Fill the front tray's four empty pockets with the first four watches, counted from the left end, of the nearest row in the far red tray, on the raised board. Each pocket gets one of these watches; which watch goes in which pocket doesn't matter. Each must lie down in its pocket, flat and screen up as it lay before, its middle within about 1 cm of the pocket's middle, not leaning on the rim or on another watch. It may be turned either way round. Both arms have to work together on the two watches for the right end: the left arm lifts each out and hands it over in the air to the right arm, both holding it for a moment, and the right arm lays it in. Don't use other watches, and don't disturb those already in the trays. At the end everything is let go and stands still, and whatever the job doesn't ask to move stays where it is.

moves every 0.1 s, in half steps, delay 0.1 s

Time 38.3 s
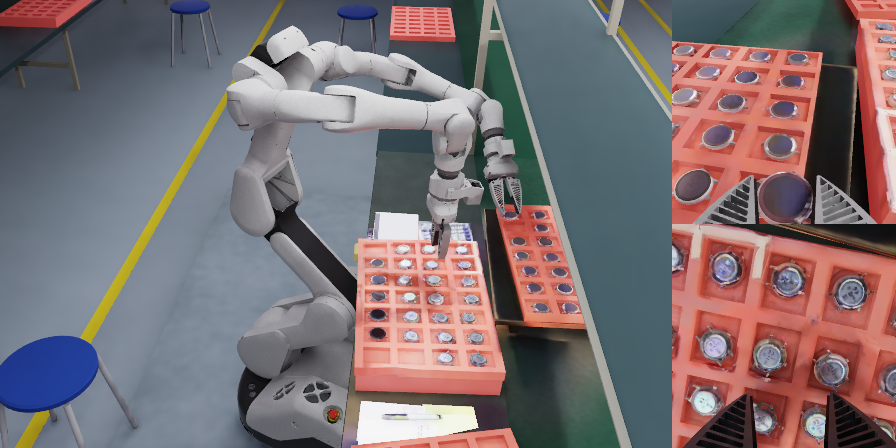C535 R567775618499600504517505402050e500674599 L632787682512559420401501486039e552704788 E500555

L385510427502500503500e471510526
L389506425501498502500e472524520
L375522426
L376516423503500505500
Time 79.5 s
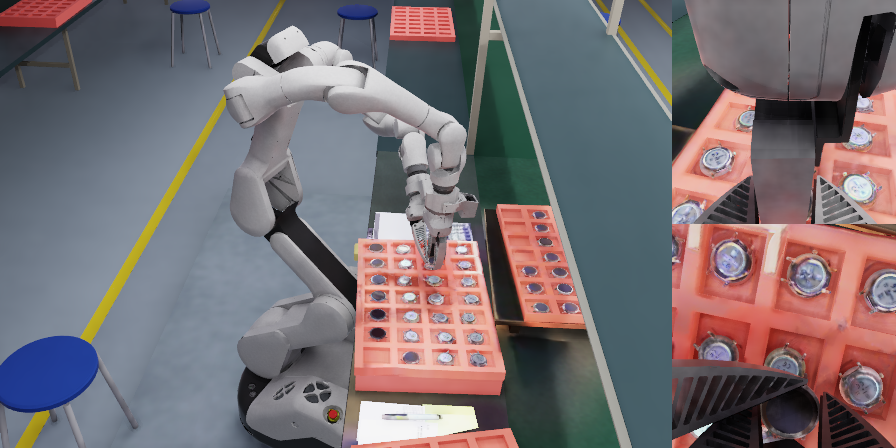C535 R566789624499600505518505402041e503662608 L566787623515560421402500481039e542740772 E500555

R502498499500500500506
hold
hold
hold
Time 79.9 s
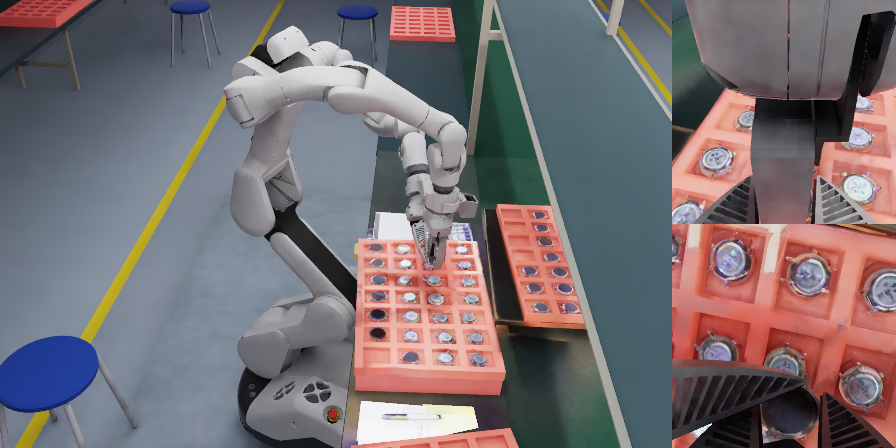C535 R566789624499600505517505402041e503662608 L566787623515559421402500481039e542740771 E500555

hold
L500500500500500500517
L500500500500500500517
L500500500500500500510
hold
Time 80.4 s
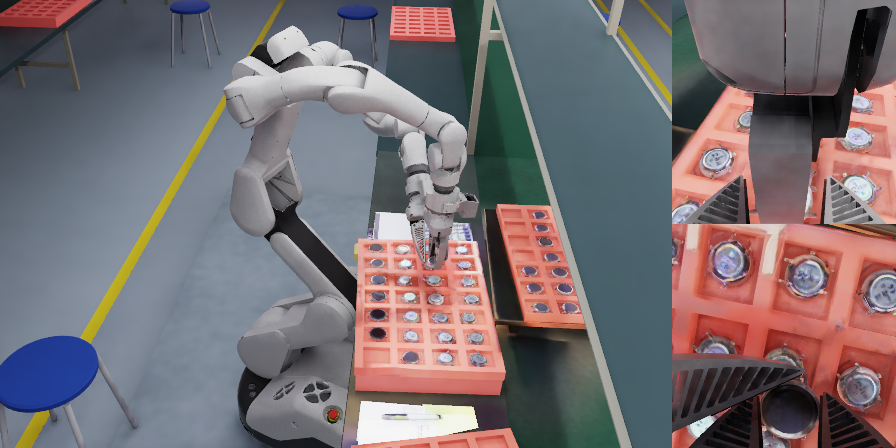C535 R566789624500600505517505402041e503662608 L566787623515559421402500481054e542740772 E500555

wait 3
L499494510
L496486518
R501500486 L489472538
R506500469 L485462555
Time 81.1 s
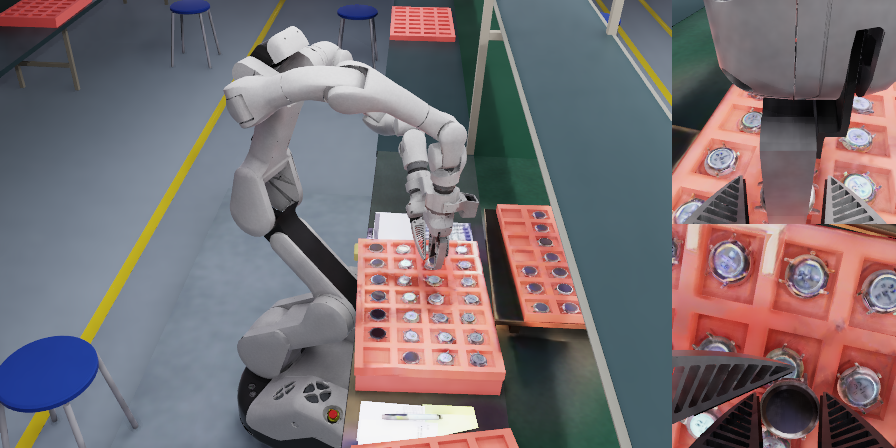C535 R566789623500600505518505402041e503662608 L567784626516559421402500481054e541738774 E500555

R505502444 L481466557
R501504428 L481472552e495464549
R481504426498504501500 L486482536e505462536
R465504430498508501500 L497486523
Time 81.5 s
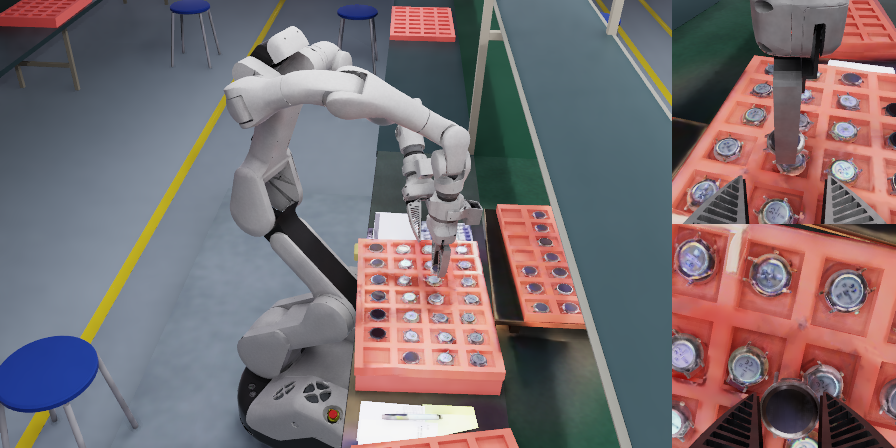C535 R567789613499600505518505402041e501664604 L564777636515560421402499481054e539734783 E500555

R445500412497510499500 L496490509
R433498391496512498500 L496494500
R428498385498512497500e419490422 L496496498e512482505
R427498387498512497500e414502425 L498496497e515478506
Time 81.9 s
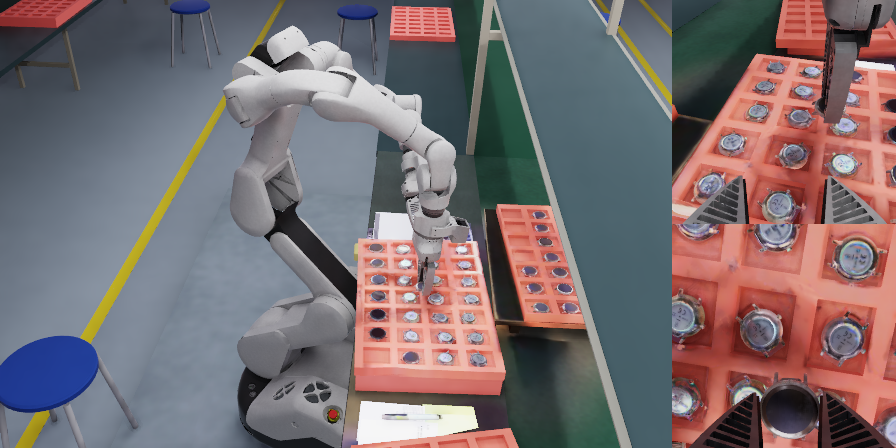C535 R554790595499600502512502401041e492660594 L564777639515560421402500481054e539731785 E500555

R423500392499514498500 L505494497
R421500389499514498500 L503494498
R427498392499514498500 L502496499
R430498397499514498500e422520457
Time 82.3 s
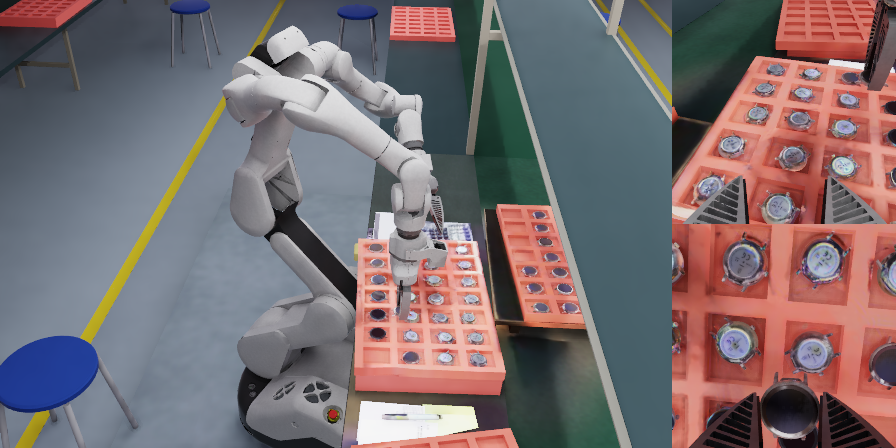C535 R538791572499600501504501400041e476661582 L564776638516560421402500481054e541729786 E500555

R443500413498510497500e431526463 Le513480502
R448504433501510497500 Le513480502
R461512455502508499500 L507496501
R477518463499506498500
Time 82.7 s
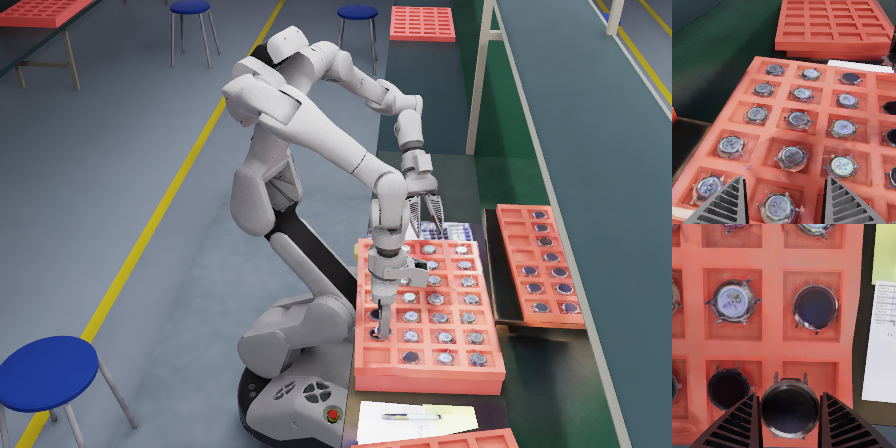C535 R526791556499600499498499400041e465664576 L564776638515559421402500481054e542727787 E500555

R487526477
R491530489e492534491
R496520493e493528492
R493512499 Le507490501
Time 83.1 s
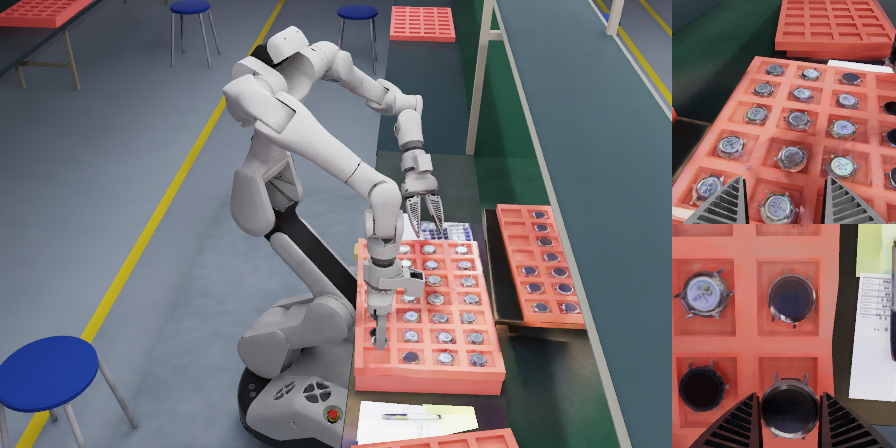C535 R525795552500600498497499400041e463667575 L564776638515560421402500481054e542727787 E500555

R496504498 Le507490501
L504498500
hold
hold
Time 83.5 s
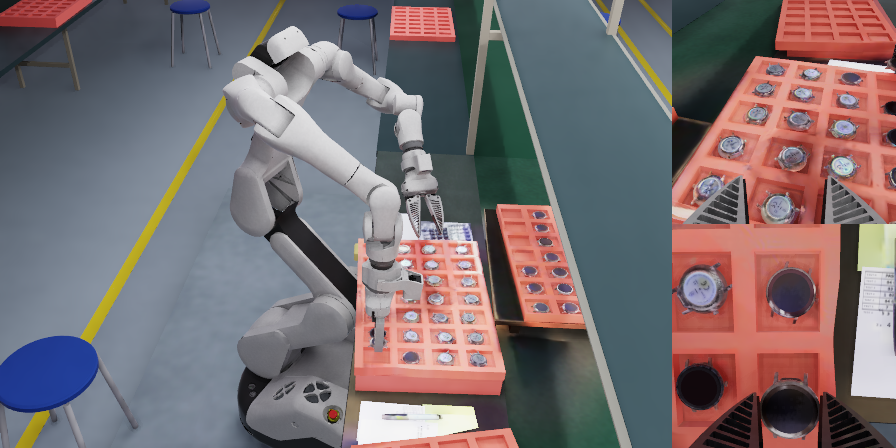C535 R524796552500600499496499400041e462669575 L564776638515560421402500481054e542725787 E500555

hold
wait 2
R500510500
R500522500
R501528502
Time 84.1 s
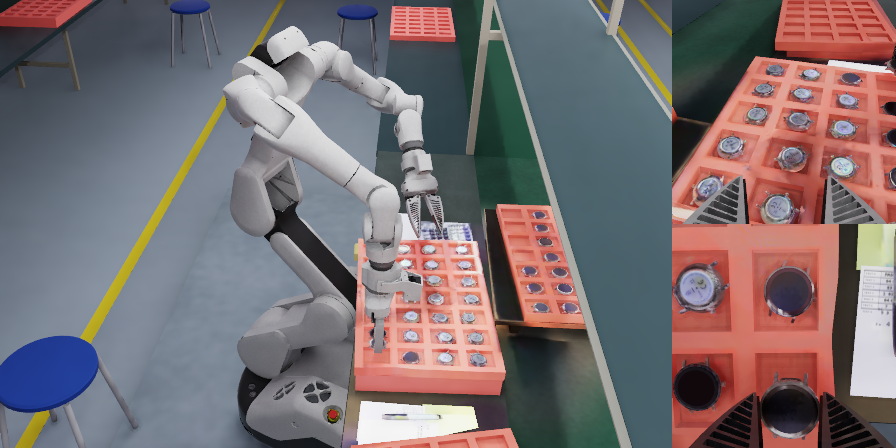C535 R524797551500600499496499400041e462669575 L564776638515559421402500481054e543725787 E500555

R501526502
R502522503
R504520502
R505516504
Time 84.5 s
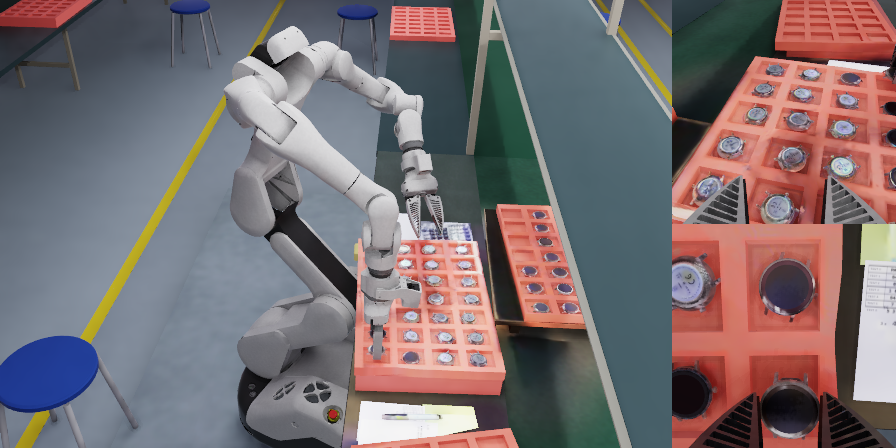C535 R523802551500600499496499400041e463672574 L564776638515559421402500481054e543725787 E500555

R503514505
R505508504502500499514
R505504504
R505500504
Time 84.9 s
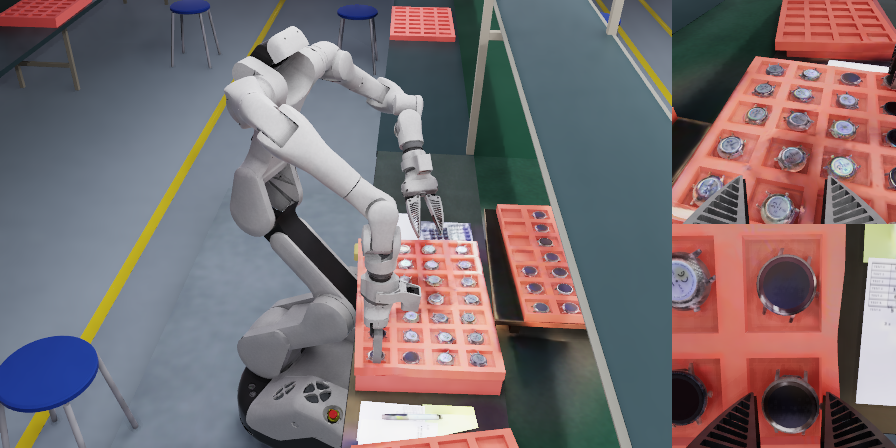C535 R523805551500600499496499400048e464673574 L564776638515559421402500481054e543725787 E500555

R505500504502500499492
R505500504502500499492
R504500502500500500495
hold
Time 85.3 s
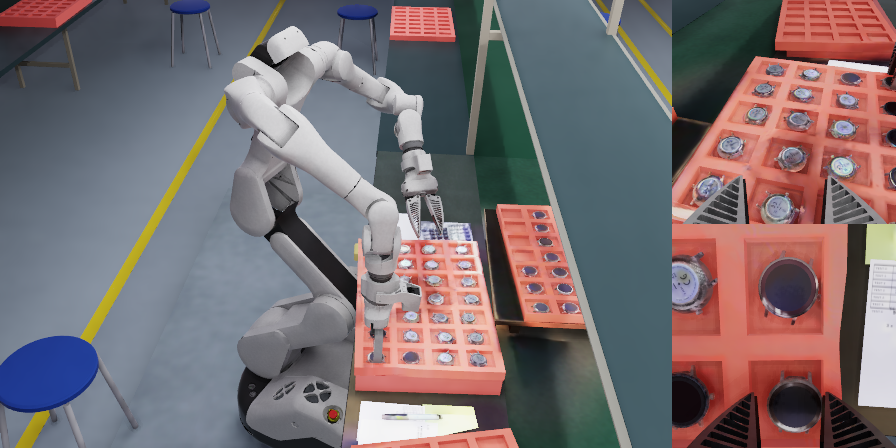C535 R523805551500600499496499400044e464673574 L564776638515559421402500481054e543725787 E500555

hold
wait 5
R497488499
R497476499
R498454497
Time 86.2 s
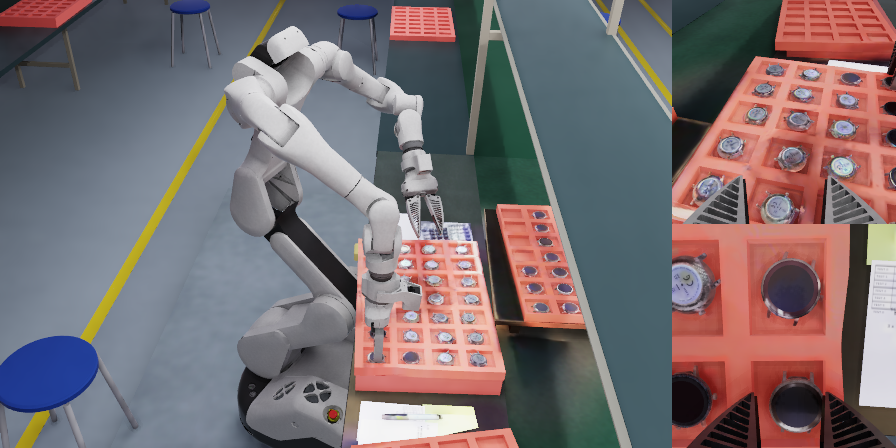C535 R524804552500600499496499400044e464673574 L564776638515559421402500481054e543725787 E500555

R494440494
R488424486
R486412483
R488414484e470466501
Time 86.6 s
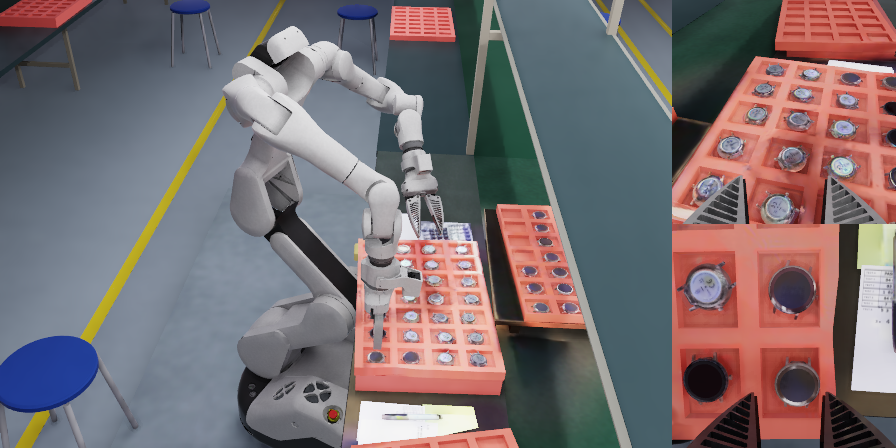C535 R523792552500600500495500400044e461667575 L564776638515559421402500481054e543725787 E500555

R491422484e473470501
R493446492
R495464491
R492482491
